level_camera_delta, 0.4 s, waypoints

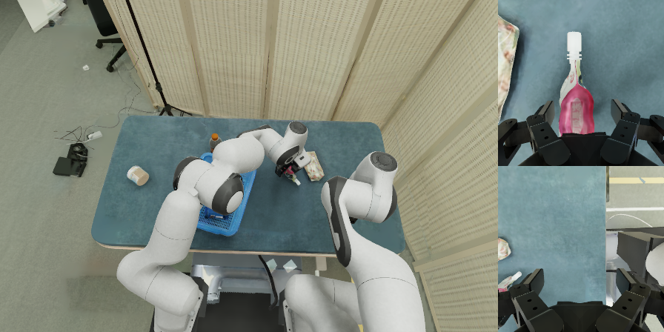R 359 959 365, 0 100 -1, -8 -1 -100, 85. L 204 1205 640, 0 100 -3, -79 -2 -61, 69. Camera 1255, 2 88 48, 100 -2 0

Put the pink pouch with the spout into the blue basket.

R500500500 L506506506503497500435
